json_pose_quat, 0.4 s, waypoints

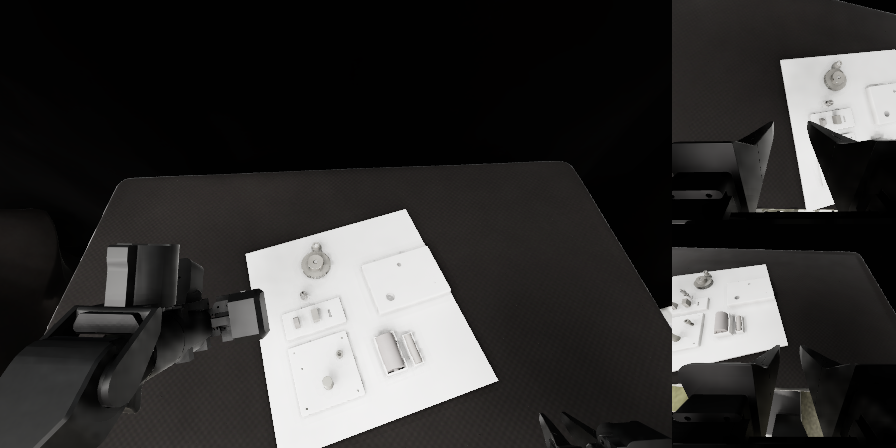R 281 -210 144, 72 6 -70, 9 -100 0, 23. L 406 246 145, 46 -1 -89, 17 -98 10, 39. Camera 273 48 605, 55 5 -84, 3 -100 -3
{"right": {"position": [0.281, -0.210, 0.144], "rotation": [0.018, -0.920, -0.039, -0.389], "gripper": 0.023}, "left": {"position": [0.406, 0.246, 0.145], "rotation": [0.031, 0.967, 0.094, 0.236], "gripper": 0.039}}

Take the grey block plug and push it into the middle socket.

{"right": {"rotation": [0.018, -0.920, -0.039, -0.390]}, "left": {"position": [0.357, 0.292, 0.160], "rotation": [-0.002, 0.942, 0.056, 0.332], "gripper": 0.040}}
